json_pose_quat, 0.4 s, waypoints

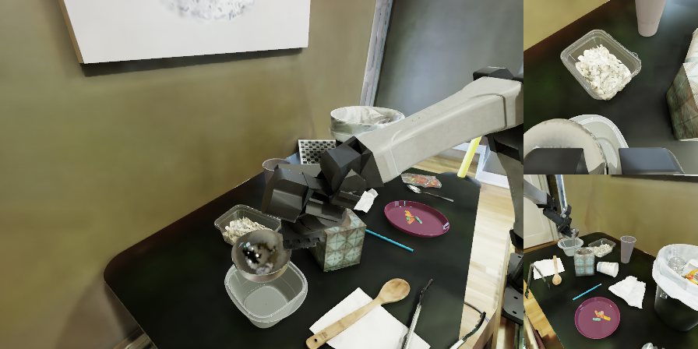R 388 282 160, 66 -27 -70, -51 -85 -16, 4. Camera 138 604 546, 62 -63 -46, -72 -69 -3
{"arm": {"position": [0.388, 0.282, 0.160], "rotation": [0.032, 0.880, -0.276, 0.386], "gripper": 0.004}}

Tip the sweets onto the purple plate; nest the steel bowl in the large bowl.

{"arm": {"position": [0.394, 0.285, 0.127], "rotation": [0.017, 0.885, -0.258, 0.387], "gripper": 0.000}}
